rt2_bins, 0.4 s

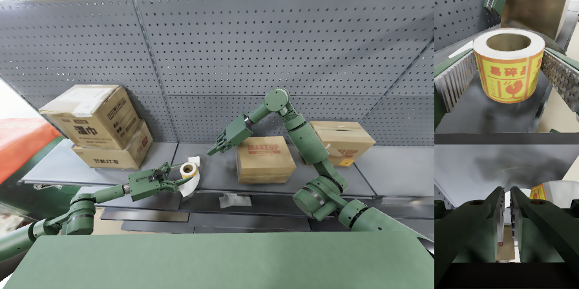R 528 38 107, 0 67 -75, -100 2 2, 6. L 449 138 70, 46 -85 -26, -88 -47 0, 67. Base. Head 0 49. Camera 111 1 609, 67 1 -74, -1 -100 -2

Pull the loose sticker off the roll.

0 117 131 129 139 164 56 167 128 128 128 128 128 128 72 128 128 128 128 128
